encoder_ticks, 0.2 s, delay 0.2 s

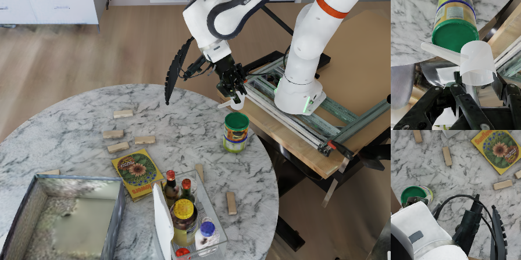R joints -55 -23 33 -152 35 102 -155, 300 -12 212, -20 52 -83, -93 -36 0, 47. Camera 984 607 1018, -42 -54 -73, -78 62 0
1421,1791,2423,317,2447,3206,279,47

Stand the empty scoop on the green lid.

1447,1878,2458,325,2477,3289,317,7
